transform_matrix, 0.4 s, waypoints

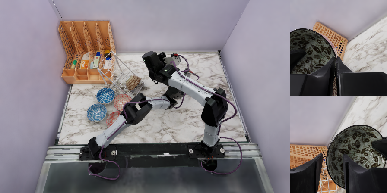R 452 -26 258, 90 -23 -38, -44 -48 -76, 39. L 443 -79 181, 96 25 16, 27 -50 -83, 5. Camera -172 45 941, 50 -1 -87, -2 -100 0
right matrix: 0.009 -0.444 0.896 0.452 -0.848 -0.479 -0.229 -0.026 0.531 -0.757 -0.381 0.258; gripper: 0.039
left matrix: 0.126 0.268 0.955 0.443 -0.832 -0.496 0.249 -0.079 0.541 -0.826 0.160 0.181; gripper: 0.005

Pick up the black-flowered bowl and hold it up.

right matrix: -0.010 -0.430 0.903 0.454 -0.852 -0.469 -0.233 -0.026 0.524 -0.772 -0.361 0.266; gripper: 0.041
left gripper: 0.000
